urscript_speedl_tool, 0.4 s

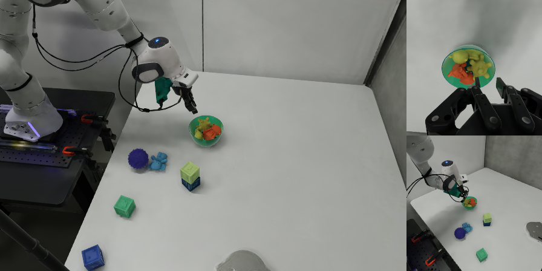R -42 872 933, 33 94 5, -14 0 99, 36. Camera 1041, 0 75 67, 100 0 0

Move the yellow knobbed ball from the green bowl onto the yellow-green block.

speedl(in_tool([0.000, 0.000, 0.016, 0.00, 0.00, 0.00]), a=5)
rq_move(149)
